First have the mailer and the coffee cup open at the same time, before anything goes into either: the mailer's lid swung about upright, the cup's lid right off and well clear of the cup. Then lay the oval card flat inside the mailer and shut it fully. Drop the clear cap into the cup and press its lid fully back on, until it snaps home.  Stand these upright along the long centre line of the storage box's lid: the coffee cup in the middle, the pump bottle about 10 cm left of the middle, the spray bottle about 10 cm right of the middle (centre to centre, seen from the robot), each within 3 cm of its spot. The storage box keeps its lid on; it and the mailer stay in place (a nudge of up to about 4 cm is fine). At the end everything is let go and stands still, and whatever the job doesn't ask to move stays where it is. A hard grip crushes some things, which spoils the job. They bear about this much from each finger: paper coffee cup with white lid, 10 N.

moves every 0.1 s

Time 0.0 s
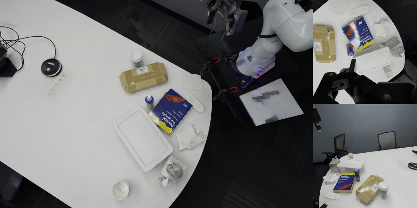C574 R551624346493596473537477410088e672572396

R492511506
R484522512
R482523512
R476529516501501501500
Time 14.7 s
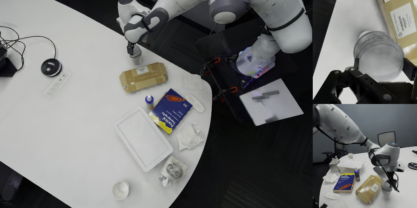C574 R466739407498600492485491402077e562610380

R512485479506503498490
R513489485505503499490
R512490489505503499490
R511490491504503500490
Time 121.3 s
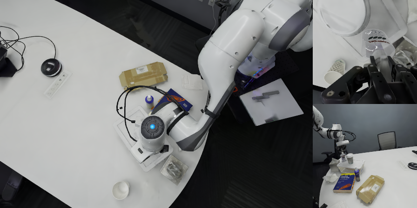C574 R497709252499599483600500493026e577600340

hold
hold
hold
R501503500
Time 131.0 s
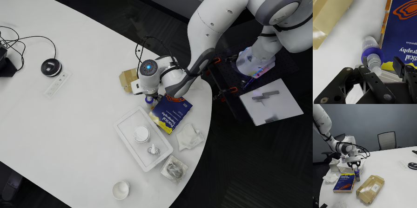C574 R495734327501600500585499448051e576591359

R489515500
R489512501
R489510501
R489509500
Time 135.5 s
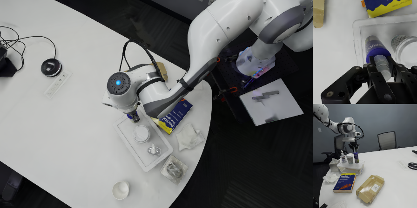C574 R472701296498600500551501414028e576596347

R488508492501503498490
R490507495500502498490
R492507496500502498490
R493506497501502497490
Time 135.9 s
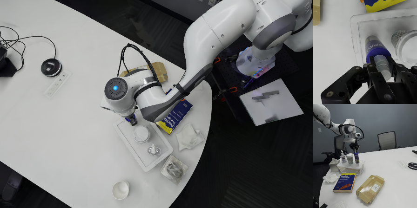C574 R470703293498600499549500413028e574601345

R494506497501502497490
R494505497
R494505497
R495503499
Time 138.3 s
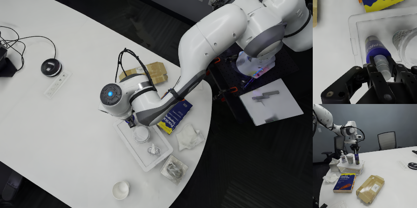C574 R469708292502600501548500412027e571607344

R497503499
R496502498499500502523
R496501498499500502523
R496501498499500502523
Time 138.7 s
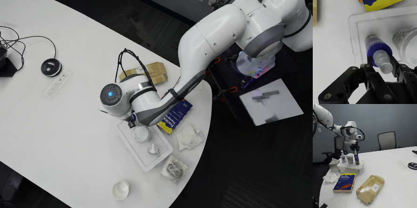C574 R468708292501600501548500412041e571607343

R498502499499500501514
R500504500499500501505
R501504501
R502504502
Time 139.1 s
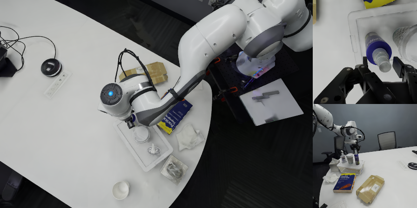C574 R467708292500600500548500412050e571607343

R503504502
R503502502
R502500501
R501499501
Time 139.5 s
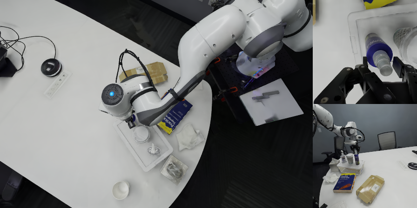C574 R468710292500600500548500412050e571607343

R501498501
R501498501
R501498500
R501498500
R501498500
R501498500
R501498500
R502498500
R502499500
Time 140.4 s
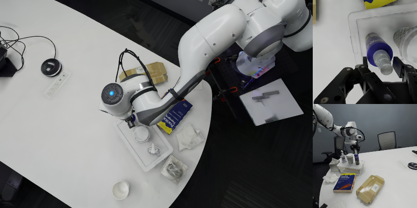C574 R468709292500600500548500412050e571607344

R502486500
R501473500
R502459500
R504450501
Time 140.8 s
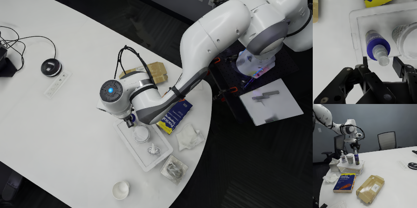C574 R467702292498600499548500412050e572604344

R510446497501500498537
R516446492502500498537
R524449484502500497534
R532451477502500498525
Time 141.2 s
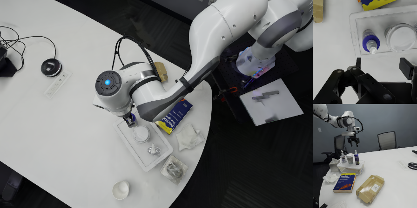C574 R470686289499600498549499413076e576597345

R533457476502501498516
R533462478502502498507
R524477488502503498500
R515489496502504498500
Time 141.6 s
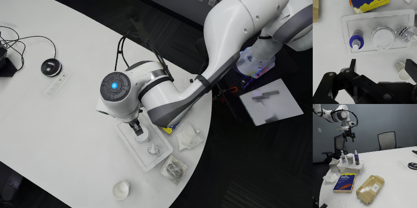C574 R477674282499600498551499414088e581592344

R508498502503504498500
R505503504503504498500
R504503503503504498500
R503502502502504498500
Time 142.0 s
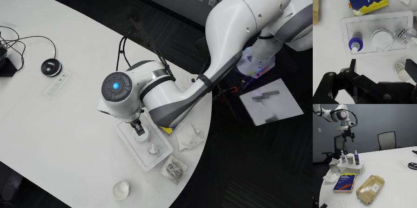C574 R479674283500600499550499413088e582591345

R501500501502503499500
R500500500
hold
R498499499
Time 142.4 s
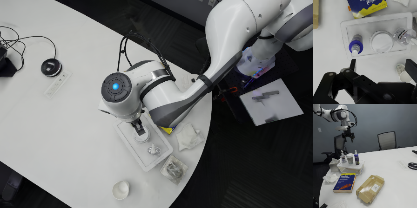C574 R480674283501600499548499412088e582591345

R497499499
R497499499
R497500500
R497502500
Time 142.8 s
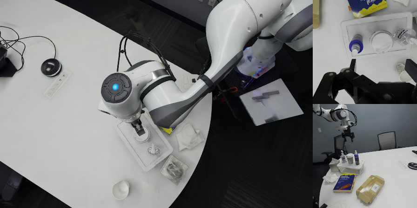C574 R480674283501600500548499412088e582591344

R497502500
R498503500
R498502500
hold
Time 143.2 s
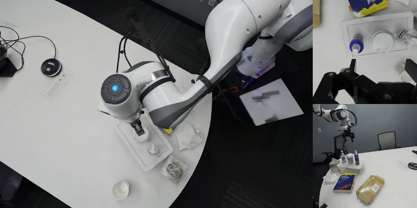C574 R479674283501600500548500412088e582591344

hold
hold
hold
hold
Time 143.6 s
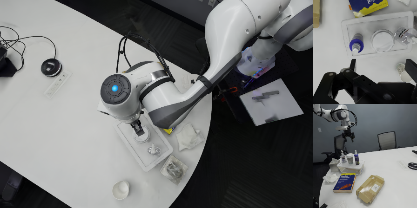C574 R479674283500600500548500412088e582592344

hold
hold
hold
hold
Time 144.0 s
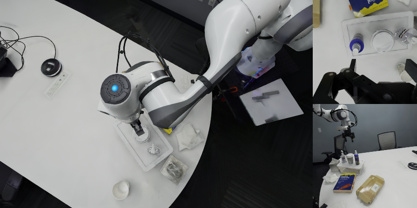C574 R479674283500600500548500412088e582592344

hold
hold
hold
hold
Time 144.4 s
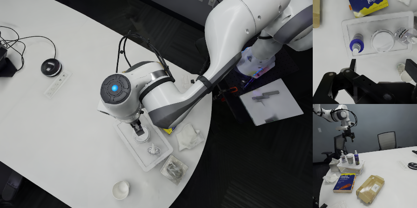C574 R479674283500600500548500412088e582592344

done
